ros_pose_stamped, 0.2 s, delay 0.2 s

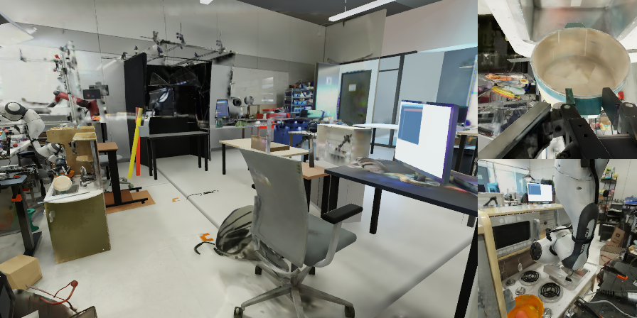R 564 -132 120, 8 -86 -51, 100 9 0, 33. Camera 920 -2489 691, 47 86 -22, 88 -48 0
pose: {position: {x: 0.5641, y: -0.1319, z: 0.1196}, orientation: {x: 0.587, y: 0.641, z: -0.333, w: 0.366}}
gripper: {position: 0.0335}

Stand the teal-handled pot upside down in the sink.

pose: {position: {x: 0.5686, y: -0.1084, z: 0.0526}, orientation: {x: 0.606, y: 0.661, z: -0.303, w: 0.321}}
gripper: {position: 0.0000}
